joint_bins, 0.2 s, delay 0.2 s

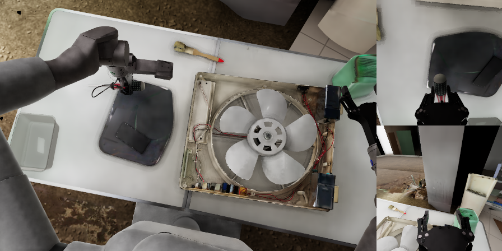R joints -16 28 28 -126 27 40 24, 464 -333 314, 93 25 -26, 26 -97 -1, 70. L joints -98 40 132 -83 -42 35 -45, 448 264 64, -1 -1 -100, -99 -15 1, 31. Camera 159 20 1019, 20 4 -98, 19 -98 0

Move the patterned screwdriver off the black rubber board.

128 128 128 128 128 128 128 255 129 129 130 139 137 110 122 64
